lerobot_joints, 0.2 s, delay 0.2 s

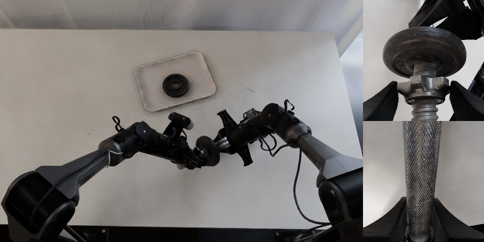R joints 11 100 -57 44 49 46, 279 -81 100, -2 53 -85, -85 -46 -27, 25. L joints -39 95 -51 -62 38 44, 233 -11 128, 2 -66 -75, -56 -63 54, 55. Camera -14 21 930, 41 1 -91, 1 -100 -1
{"right_j1.pos": 11.1, "right_j2.pos": 100.0, "right_j3.pos": -56.8, "right_j4.pos": 44.3, "right_j5.pos": 48.8, "right_j6.pos": 46.5, "right_grip.pos": 25, "left_j1.pos": -39.2, "left_j2.pos": 94.7, "left_j3.pos": -51.4, "left_j4.pos": -62.5, "left_j5.pos": 37.7, "left_j6.pos": 44.2, "left_grip.pos": 55}

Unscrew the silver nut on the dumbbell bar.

{"right_j1.pos": 11.1, "right_j2.pos": 100.0, "right_j3.pos": -56.8, "right_j4.pos": 44.3, "right_j5.pos": 48.9, "right_j6.pos": 46.4, "right_grip.pos": 0, "left_j1.pos": -27.0, "left_j2.pos": 105.2, "left_j3.pos": -46.9, "left_j4.pos": -88.9, "left_j5.pos": 60.4, "left_j6.pos": 51.7, "left_grip.pos": 30}
